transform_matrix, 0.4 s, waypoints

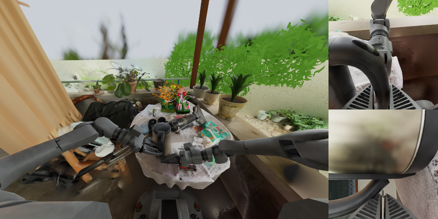R 232 38 53, 3 97 -25, -1 -25 -97, 4. L 229 52 153, -5 -86 -50, -100 6 0, 25. Base. Camera -115 26 625, 87 0 -50, 0 -100 0
right matrix: 0.999 -0.012 0.034 0.232 -0.036 -0.251 0.967 0.038 -0.003 -0.968 -0.251 0.053; gripper: 0.004
left matrix: -0.031 -0.998 -0.052 0.229 -0.499 0.060 -0.864 0.052 0.866 -0.001 -0.500 0.153; gripper: 0.025
base: 0.000 0.000 0.000

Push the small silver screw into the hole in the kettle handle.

right matrix: 0.999 -0.011 0.034 0.235 -0.036 -0.251 0.967 0.037 -0.002 -0.968 -0.252 0.053; gripper: 0.000
left matrix: -0.031 -0.998 -0.054 0.229 -0.499 0.062 -0.865 0.052 0.866 0.000 -0.500 0.154; gripper: 0.017
